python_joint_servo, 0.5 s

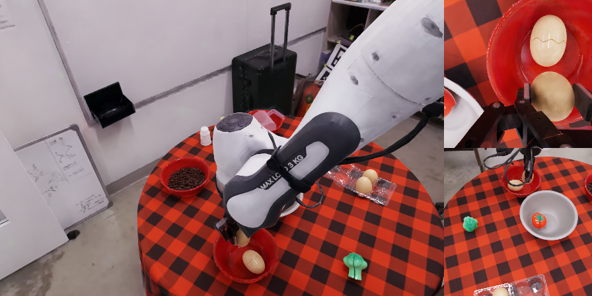R joints 22 47 -6 -103 5 147 20, 609 177 81, -2 -2 -100, 12 99 -2, 45. Camera 292 494 718, 59 -51 -62, -68 -73 -5
arm.servo_j([0.380, 0.814, -0.108, -1.796, 0.096, 2.574, 0.344])
arm.gripper.move(0.045)

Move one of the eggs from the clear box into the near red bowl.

arm.servo_j([0.365, 0.901, -0.087, -1.740, 0.114, 2.633, 0.341])
arm.gripper.move(0.005)
